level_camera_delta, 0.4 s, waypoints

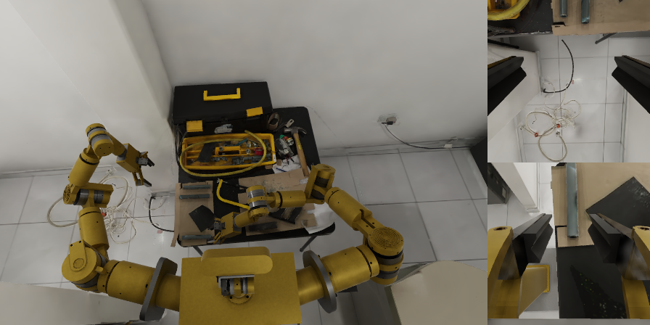R -169 1279 298, -57 82 -1, -1 1 100, 41. L -439 1164 538, 21 98 1, 3 0 -100, 90. Camera 1358, -1 89 46, 100 1 0

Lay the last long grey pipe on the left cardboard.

R580440510500501500530 L503501500500500500501
